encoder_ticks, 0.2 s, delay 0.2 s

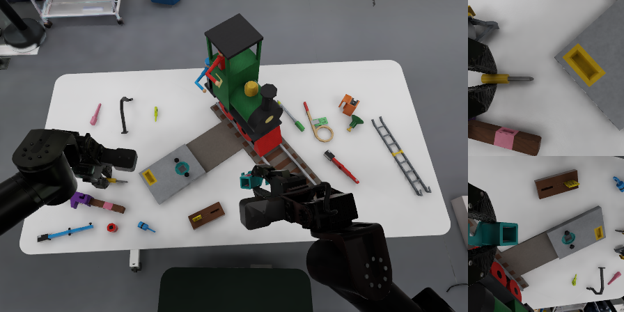R joints -5 -31 35 -139 58 39 74, 390 -55 154, 46 42 -78, 84 8 54, 30. L joints -55 60 -76 -95 -17 31 -70, 441 370 17, 1 8 -100, -100 9 -1, 13. Camera 161 -12 856, 39 1 -92, 0 -100 -1
1992,1692,2446,467,2711,2495,2889,30,1426,2731,1186,962,1856,2404,1252,13

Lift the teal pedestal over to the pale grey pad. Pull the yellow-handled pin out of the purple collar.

1992,1692,2446,467,2711,2495,2889,0,1428,2731,1188,962,1855,2404,1251,44
